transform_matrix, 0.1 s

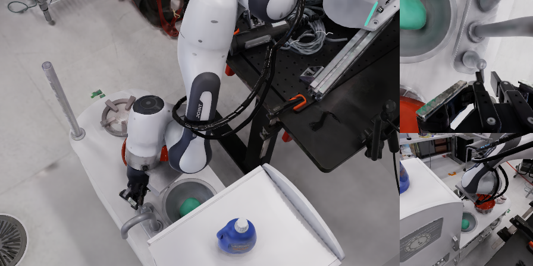R 704 68 72, 32 22 -92, 86 34 38, 18. Camera 814 553 1381, -25 -39 -89, -84 54 0
matrix: -0.394 0.862 0.318 0.704 0.915 0.335 0.224 0.068 0.087 0.379 -0.921 0.072; gripper: 0.018

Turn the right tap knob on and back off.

matrix: -0.666 0.673 0.321 0.718 0.745 0.618 0.251 0.075 -0.030 0.406 -0.913 0.063
